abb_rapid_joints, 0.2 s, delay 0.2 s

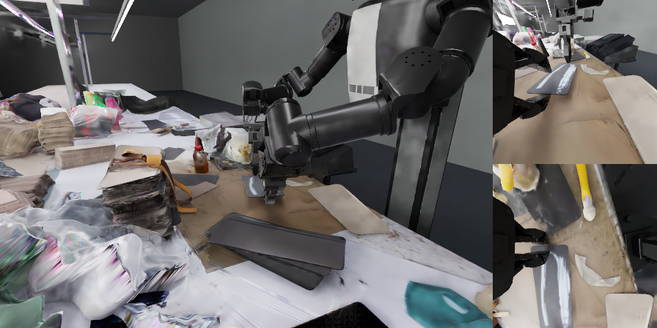R joints -17 -46 25 -90 53 -58 64, 362 -246 11, 7 25 -97, 24 93 26, 13. L joints -55 24 -63 -52 -82 -69 10, 415 1 48, -16 -76 -63, 13 62 -77, 55. Camera 724 773 411, -29 -90 -32, -95 31 0
T_ROB_R: MoveAbsJ [-17.2,-46.5,25.2,-90.0,52.6,-58.0,63.6], vmax, fine, tool0;
T_ROB_R: g_MoveTo 13.1;
T_ROB_L: MoveAbsJ [-55.2,24.4,-63.3,-51.8,-81.7,-69.4,10.4], vmax, fine, tool0;
T_ROB_L: g_MoveTo 54.6;

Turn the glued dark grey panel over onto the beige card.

T_ROB_R: MoveAbsJ [-15.6,-47.5,23.6,-89.7,53.7,-58.8,59.7], vmax, fine, tool0;
T_ROB_R: g_MoveTo 11.7;
T_ROB_L: MoveAbsJ [-55.5,23.7,-65.0,-49.6,-84.6,-68.4,18.9], vmax, fine, tool0;
T_ROB_L: g_MoveTo 53.5;
